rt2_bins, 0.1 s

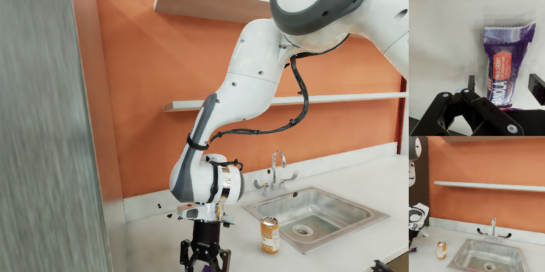R 397 289 130, -26 27 -93, -73 -69 0, 70. Camera -46 429 591, 92 -36 -13, -37 -93 -6

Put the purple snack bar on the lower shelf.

0 128 128 128 128 128 128 51
